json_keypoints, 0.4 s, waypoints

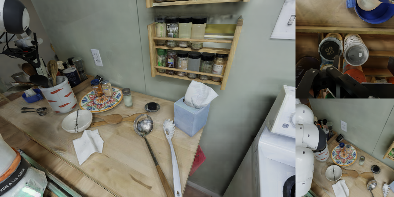R 442 525 159, 0 0 -100, -2 100 -1, 81. Camera 32 -528 525, 68 43 -59, 48 -87 -8
{"arm": {"points": [441.8, 525.2, 278.6, 443.5, 474.4, 158.8, 441.1, 574.9, 158.3]}}

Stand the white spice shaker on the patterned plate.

{"arm": {"points": [447.7, 516.1, 258.2, 449.4, 465.9, 138.2, 447.1, 566.1, 138.1]}}
